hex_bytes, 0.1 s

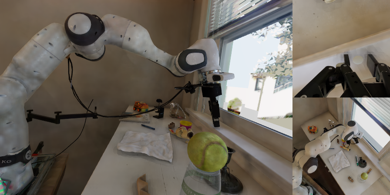R 309 162 581, 24 97 -10, 35 1 94, 36. Camera 253, 1 14 99, 100 -9 0

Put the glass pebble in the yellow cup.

7FE7FF7F880080080098B
